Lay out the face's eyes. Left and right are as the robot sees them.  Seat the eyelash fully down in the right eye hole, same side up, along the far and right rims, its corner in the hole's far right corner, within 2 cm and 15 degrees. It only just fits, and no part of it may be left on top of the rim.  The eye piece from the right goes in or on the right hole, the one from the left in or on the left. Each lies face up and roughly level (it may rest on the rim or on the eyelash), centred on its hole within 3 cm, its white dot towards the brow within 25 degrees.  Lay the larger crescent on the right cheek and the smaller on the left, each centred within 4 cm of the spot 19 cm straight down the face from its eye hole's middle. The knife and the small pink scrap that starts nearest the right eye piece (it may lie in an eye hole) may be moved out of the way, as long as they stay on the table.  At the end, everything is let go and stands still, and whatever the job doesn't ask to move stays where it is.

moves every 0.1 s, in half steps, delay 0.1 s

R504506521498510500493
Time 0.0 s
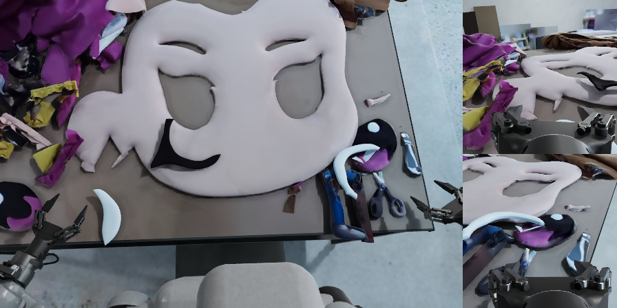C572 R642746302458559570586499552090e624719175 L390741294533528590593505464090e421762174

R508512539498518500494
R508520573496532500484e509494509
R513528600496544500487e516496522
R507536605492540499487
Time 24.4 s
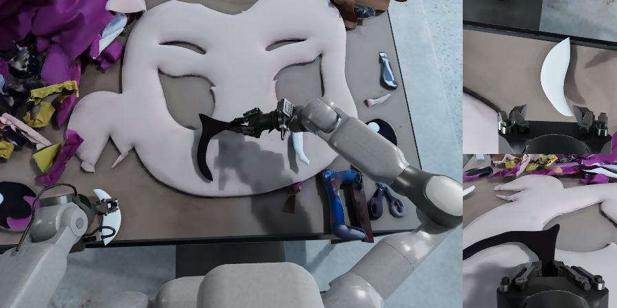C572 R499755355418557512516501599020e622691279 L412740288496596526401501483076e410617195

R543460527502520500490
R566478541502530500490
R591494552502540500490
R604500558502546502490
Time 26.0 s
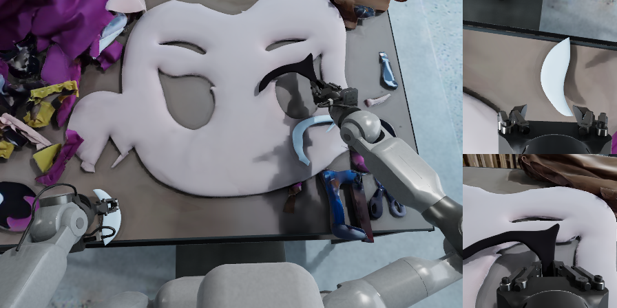C572 R573753397480556580597500524019e635692259 L412740288496596526401501483076e410617195

R530514521500514500490
R513522509
R502516502
R500508500
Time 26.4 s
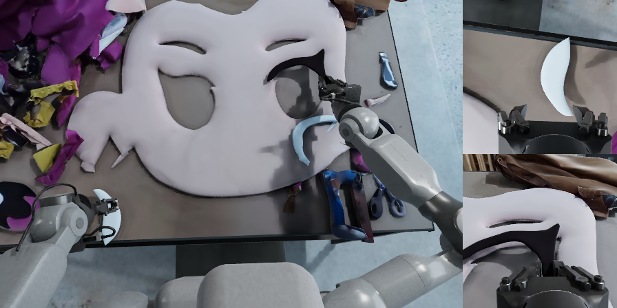C572 R579755401487556582599500515019e634692262 L412740288496596526401501483076e410617195

hold
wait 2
R500504502
R502510502
R502514500
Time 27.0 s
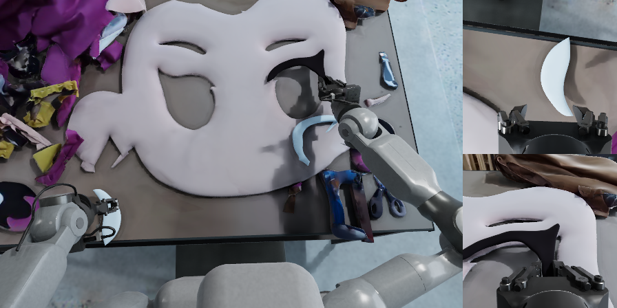C572 R579756401487555582599500515019e633693262 L412740288496596526401501483076e410617195

R504516500
R502512502500498500490
R502514500
R502514500
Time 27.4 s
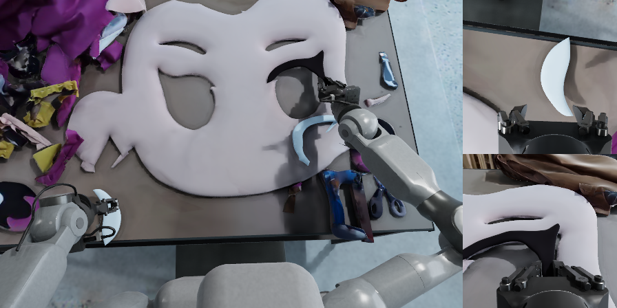C572 R579758402487555582599500516019e633693262 L412740288496596526401501483076e410617195

R500516498
R500514498
R500514498
R500514500
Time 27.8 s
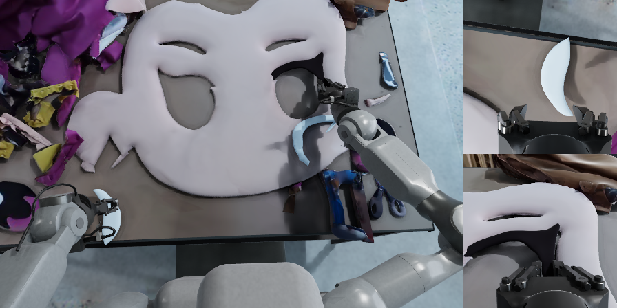C572 R579760402487555582599500516019e633694263 L412740288496596526401501483076e410617195

R500514500
R500514498
R500514498
R500512498
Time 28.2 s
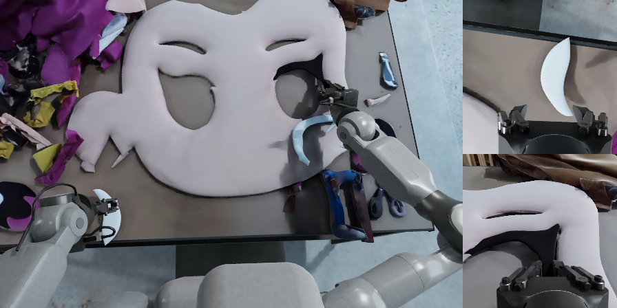C572 R579763402487555582599500516019e633694263 L412740288496596526401501483076e410617195

R500508500
hold
hold
hold
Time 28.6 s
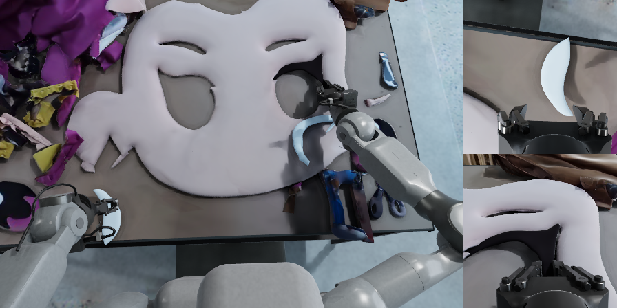C572 R579763402487555582599500516019e633694263 L412740288496596526401501483076e410617195

hold
R500500498498500500517
R500500498500500500517
R500498500500500500515
R500498500500500500505
hold
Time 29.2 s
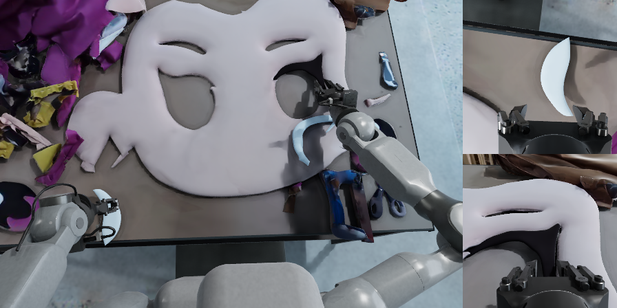C572 R579764402487556582599500516034e633694263 L412740288496596526401501483076e410617195

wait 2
R500476500
R500454500
R506430499504496496500
R511426491507494493500
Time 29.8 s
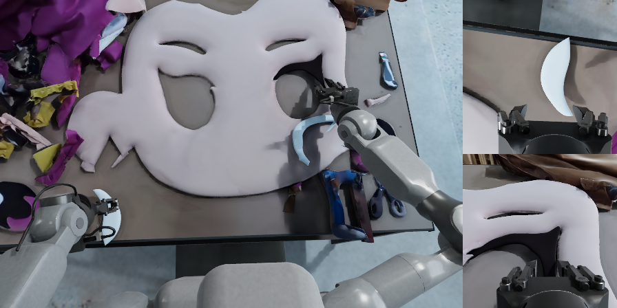C572 R579759401486556581599499517035e634693262 L412740288496596526401501483076e410617195

R528438469513484477500
R537452452518472466500
R556476434519468458500
R566486427521466452500
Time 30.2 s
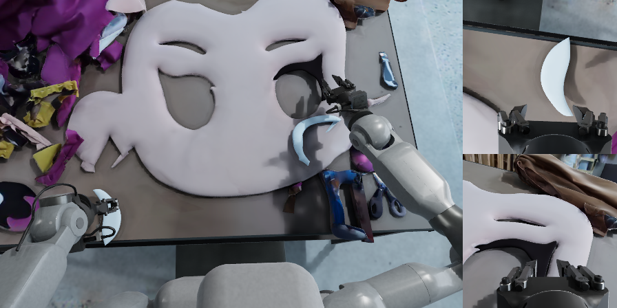C572 R583748395483551584592478532035e638692251 L412740288496596526401501483076e410617195

R565492421523464452506
R567494421523466452506
R569500419521466452506
R567502421521466452500
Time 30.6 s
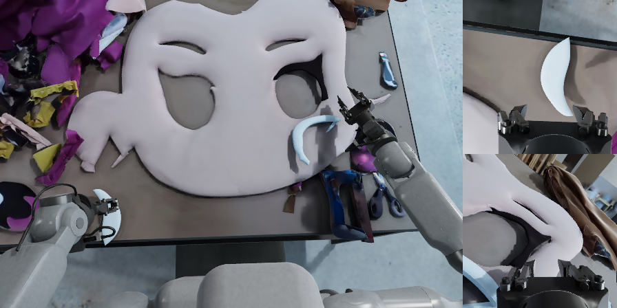C572 R594746380476543587566441548040e642694229 L412740288496596526401501483076e410617195

R571506419521468454500
R571514417519468454500
R576522416519468454500
R579524418521470454500
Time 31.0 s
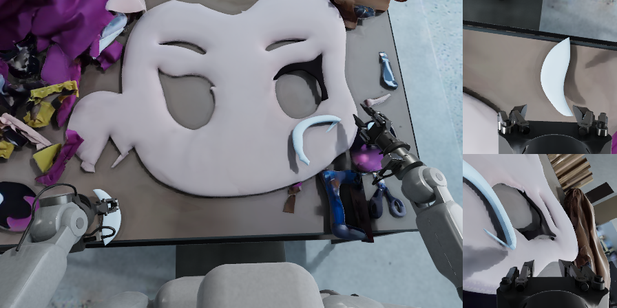C572 R604747364466539585527417549042e642696210 L412740288496596526401501483076e410617195

R575530422519472458500
R569532425516474462500
R554526444511482471500
R543518460508490481500
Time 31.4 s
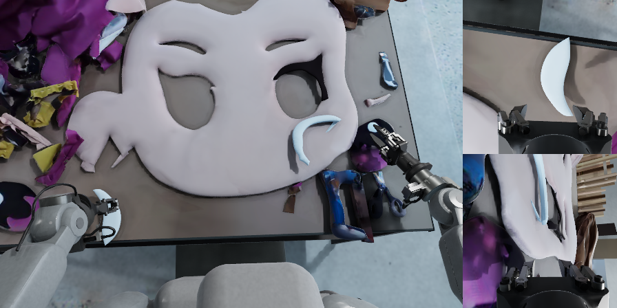C572 R616751350459539583490408538042e640697198 L412740288496596526401501483076e410617195

R518508482505494490500
R511504493
hold
hold
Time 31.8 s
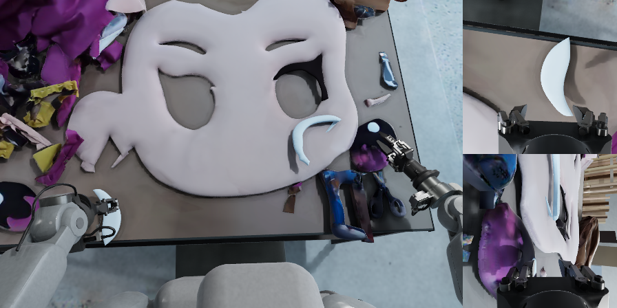C572 R620753346458539582483408535042e639697196 L412740288496596526401501483076e410617195

hold
R500516500
R502534502
R500548502
R500546502
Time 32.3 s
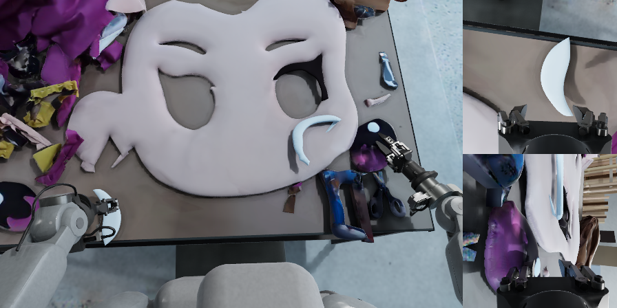C572 R620757346458538582483408534042e639696197 L412740288496596526401501483076e410617195

R516530504498506500500
R534514506498512500500
R559508509498518500500
R577508510498524500500
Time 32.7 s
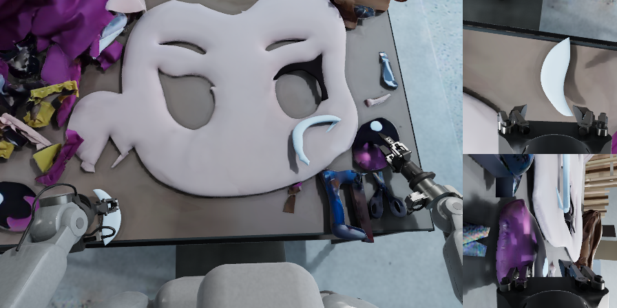C572 R624760348462538585486407535042e640696199 L412740288496596526401501483076e410617195

R589510512498528500500
R587510512496526500500
R585510511496526500500
R585510511498526498500
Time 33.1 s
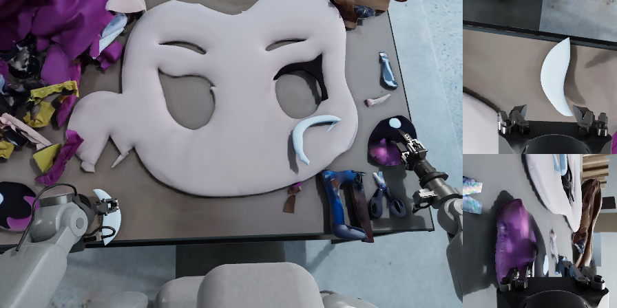C572 R640760351478538590493407537042e640696199 L412740288496596526401501483076e410617195

R565510509498520498500
R548508505498514500500
R524486503498508500500
R510466499
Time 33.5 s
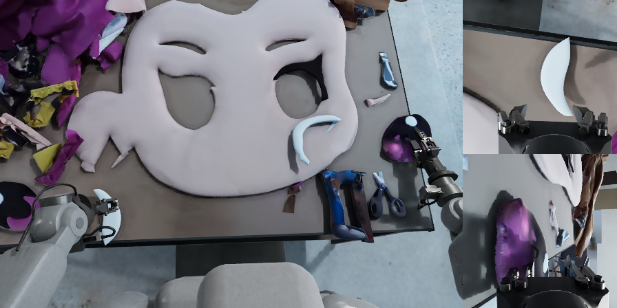C572 R652760353490538592497408538042e640696199 L412740288496596526401501483076e410617195

R509458491502500500500
R514464483506498501500
R537480454510496497500
R558486432515494496500
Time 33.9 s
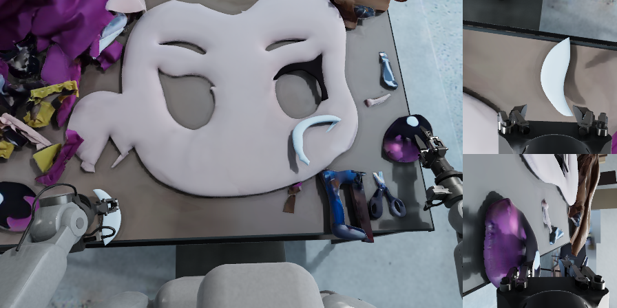C572 R654754351488536592496407536042e639697195 L412740288496596526401501483076e410617195

R571500423514498498500
R566508429512498497500
R541534454508498499513
R527554475506500499513
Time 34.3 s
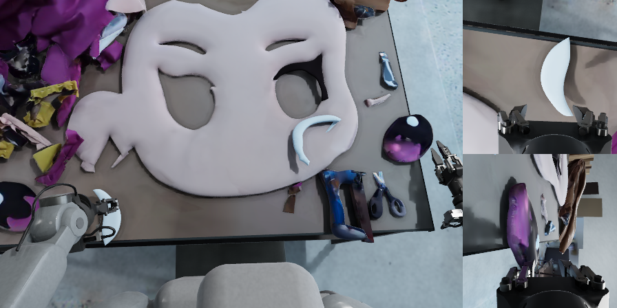C572 R664753338485527595493404526043e637697190 L412740288496596526401501483076e410617195

R505564492502498500516
R500558500502498500509
R498532504502498500506
R498514502
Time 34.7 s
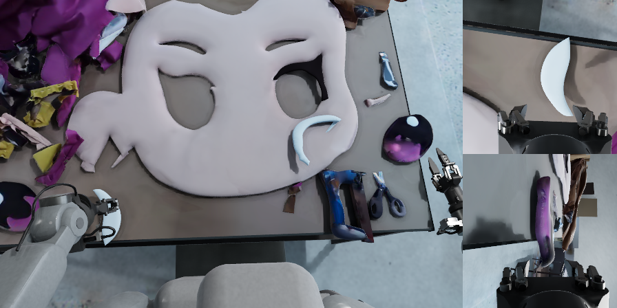C572 R666763335485524596492403523060e638698193 L412740288496596526401501483076e410617195

hold
hold
hold
R496500520
R494500536
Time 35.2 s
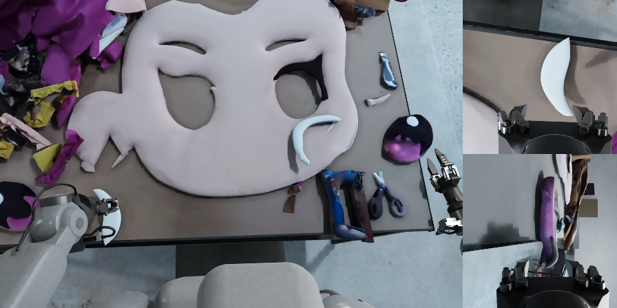C572 R667764336484524596492403523061e638698195 L412740288496596526401501483076e410617195

R488498557
R487500567
R485500561
R489500547
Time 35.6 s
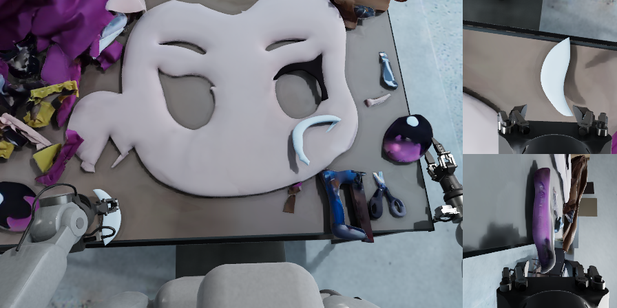C572 R665764346485523596493403522061e640698202 L412740288496596526401501483076e410617195

R495490524498500498460
R497478510498500498460
R500478502502500500460
R502490498502500500468
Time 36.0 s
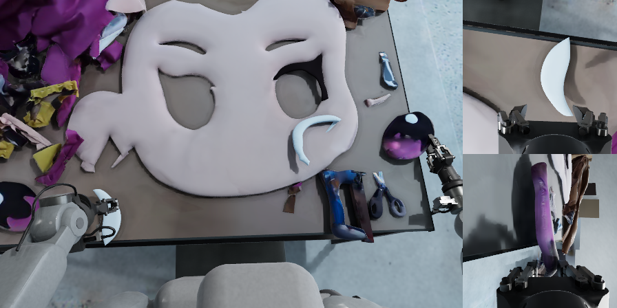C572 R664762351484524596492403523026e641698205 L412740288496596526401501483076e410617195

R502500498500500500479
R502502498498502500489
R502502498500502500489
R500500498500500500489
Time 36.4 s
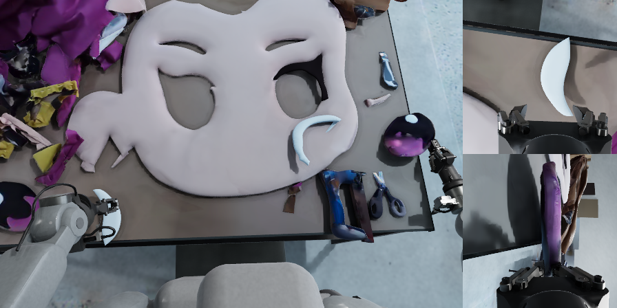C572 R664761351484524596492403523011e641698205 L412740288496596526401501483076e410617195

hold
hold
hold
hold
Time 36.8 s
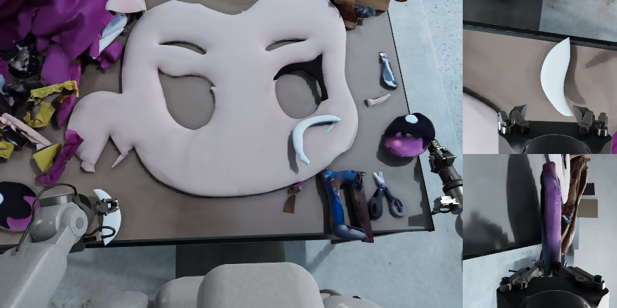C572 R664761351484524596492403523011e641698204 L412740288496596526401501483076e410617195

R502478500
R500454500
R491436505
R483432510502498500490
R451450529502492500490
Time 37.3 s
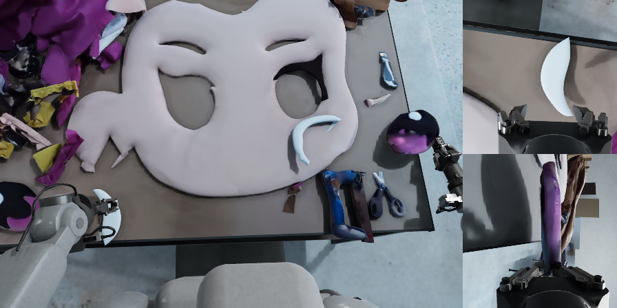C572 R663753351484525595491403524011e640698201 L412740288496596526401501483076e410617195

R425466544504488500490
R391486562502482500490
R373492573500480500490
R363496576500478500490
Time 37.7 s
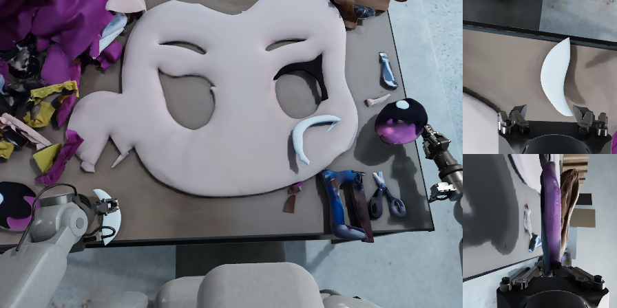C572 R649748360477524594489403522011e641698205 L412740288496596526401501483076e410617195

R361498575500476500490
R365500576500476500490
R363498578500478500490
R363500576500478500490
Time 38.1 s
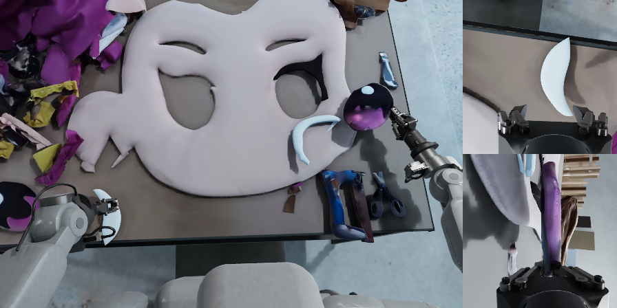C572 R624747375464524590486403520011e643695220 L412740288496596526401501483076e410617195

R361500575500478500490
R365500576500478500490
R363498576500478500490
R365500574500478498490
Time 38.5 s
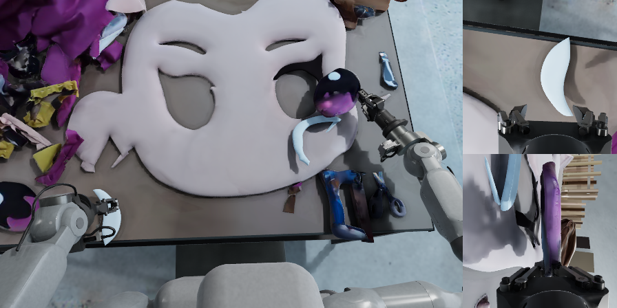C572 R599747389452524585484403518011e641693239 L412740288496596526401501483076e410617195

R367500572500478498490
R389502560500482500490
R408504548502486500490
R447516526500490500490
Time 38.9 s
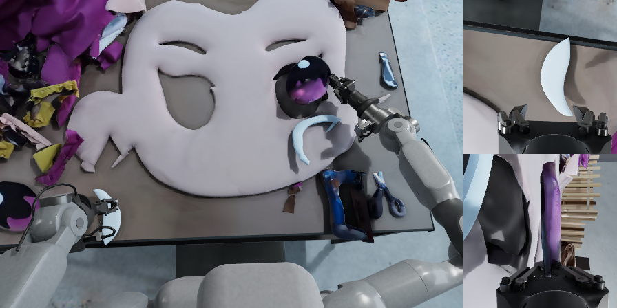C572 R577747402442524578481403516011e635692258 L412740288496596526401501483076e410617195

R473524511
R493516505
R496508502
hold
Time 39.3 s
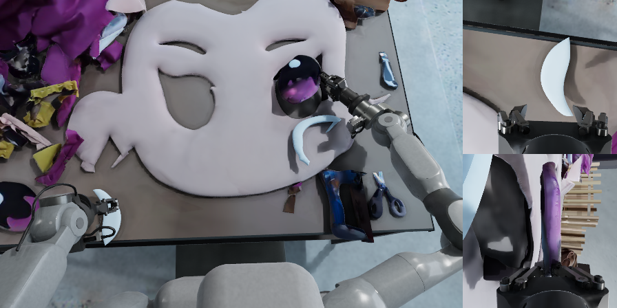C572 R572751404440525576480403516011e633693263 L412740288496596526401501483076e410617195

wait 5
R509506491
R516514484
R516530484
R509540491
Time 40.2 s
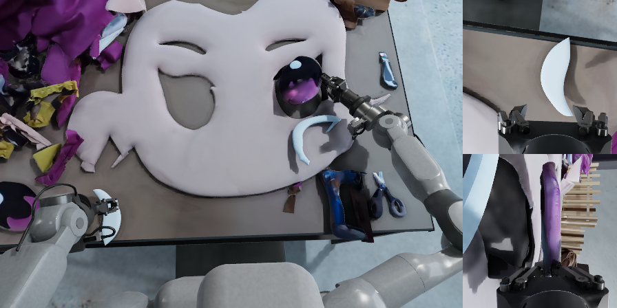C572 R573752403440524576481403515011e633693263 L412740288496596526401501483076e410617195

R502528496500502500516
R498510498500500498516
R516500500500500500513
R540498504
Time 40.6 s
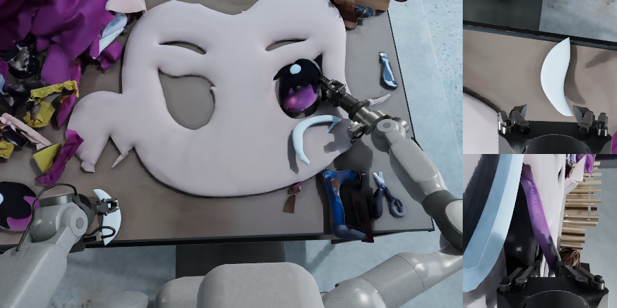C572 R574756402440524576481403515024e633694263 L412740288496596526401501483076e410617195

R555498508
R558502506
R536502504
R516502502
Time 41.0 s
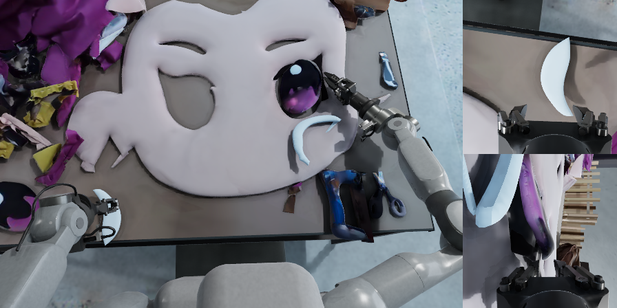C572 R583755403440524577481403515026e633694263 L412740288496596526401501483076e410617195

hold
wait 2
R510480499 L498516496
R520458500 L497534494
R545422491502514500500 L498560486
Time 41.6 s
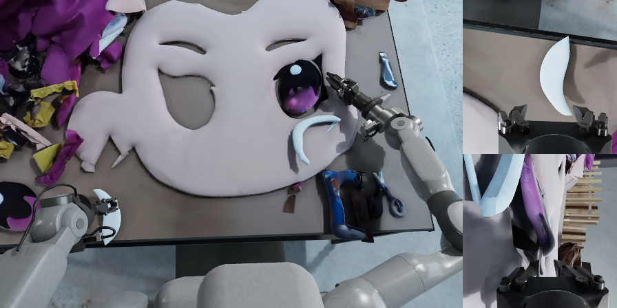C572 R585754403440525576481403516026e634694261 L411742289496596527401500483076e409618197

R561404478502528500500 L496574481e465508548
R551412471502526502500 L498566480e469508545
R537428476504518502500 L500550482
R517460488504508502500 L499526492
